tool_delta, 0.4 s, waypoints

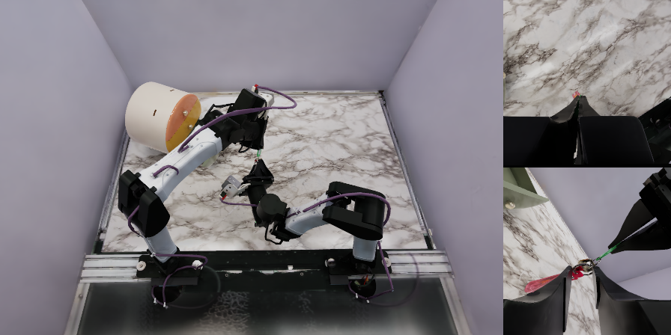R 16 763 446, -30 -8 95, 48 -87 8, 30. L 29 711 499, 43 74 52, 88 -21 -44, 2. Camera 954, 0 87 50, 100 0 0

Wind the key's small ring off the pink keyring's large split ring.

R500499500501500499513 L498499500500498499498
